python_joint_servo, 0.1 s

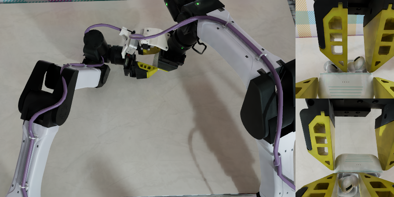R joints 24 127 115 -64 -19 -53, 424 -57 106, 7 39 -92, 98 -18 0, 23. L joints -21 151 95 69 82 -12, 441 -39 86, -21 -98 3, -98 21 2, 59. Camera -10 -6 795, 42 -1 -91, -4 -100 -1
right.servo_j([0.423, 2.221, 2.012, -1.120, -0.329, -0.927])
right.gripper.move(0.023)
left.servo_j([-0.365, 2.637, 1.650, 1.197, 1.424, -0.217])
left.gripper.move(0.059)

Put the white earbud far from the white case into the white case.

right.servo_j([0.427, 2.225, 2.052, -1.147, -0.343, -0.926])
right.gripper.move(0.020)
left.servo_j([-0.365, 2.630, 1.651, 1.200, 1.426, -0.223])
left.gripper.move(0.046)
